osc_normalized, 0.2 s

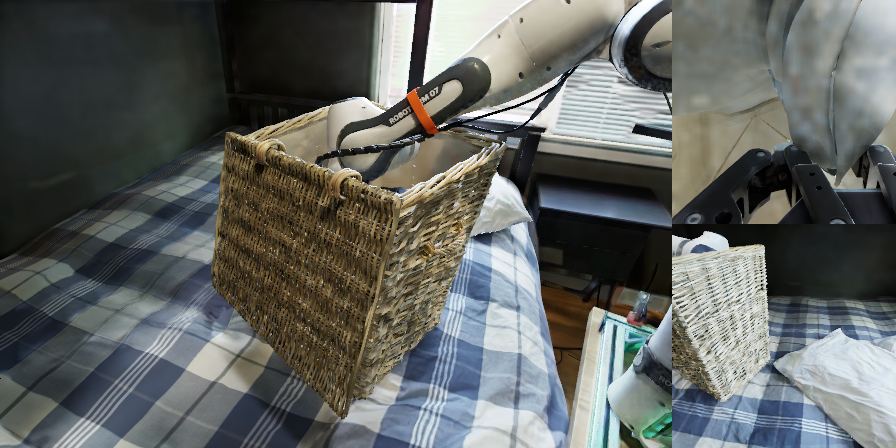R 580 95 217, -15 14 -98, 19 98 11, 29. Camera 229 665 734, 49 -70 -52, -82 -58 1

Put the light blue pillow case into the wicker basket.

[0.000, 0.000, 0.000, 0.000, 0.000, 0.000, 1.00]
